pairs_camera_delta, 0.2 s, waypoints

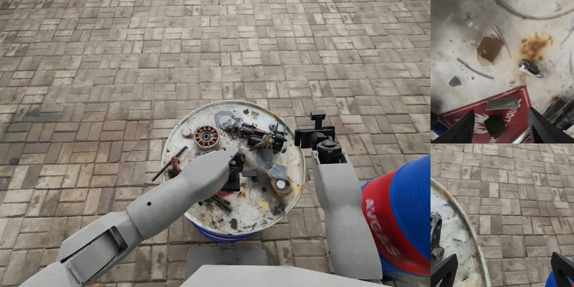R 371 -49 835, 13 -40 91, 98 -6 -17, 89. L 54 160 824, 1 55 83, -2 83 -55, 51. Base. Head 0 64. Camera 834, -1 -45 -89

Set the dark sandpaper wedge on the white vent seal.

R: position x=+0 y=-1 z=+0 rotation rx=+0.1 ry=+0.1 rz=+0.0 | L: position x=+0 y=+3 z=+1 rotation rx=+0.0 ry=-0.1 rz=-0.2 grip=+1 | base forward=+0 left=+0 turn_left=+0.0 | head pan=+0.0 tilt=+0.2
